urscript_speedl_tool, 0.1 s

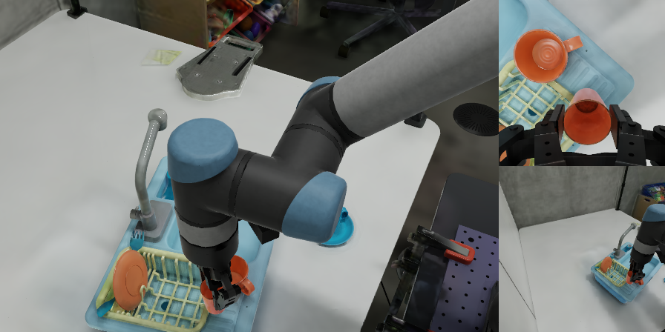R -51 686 402, 0 100 0, 45 0 -89, 38. Camera 887, 0 73 69, 100 0 0

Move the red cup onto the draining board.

speedl(in_tool([-0.001, -0.004, -0.010, 0.00, 0.00, 0.00]), a=5)
rq_move(254)
